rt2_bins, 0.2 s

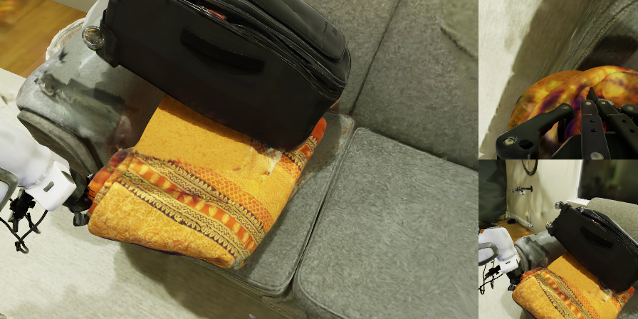R 465 80 75, 16 -34 -93, 89 45 -1, 0. Camera 319 -344 840, 46 25 -85, 47 -88 0

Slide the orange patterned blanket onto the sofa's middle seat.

0 124 116 128 125 128 125 255
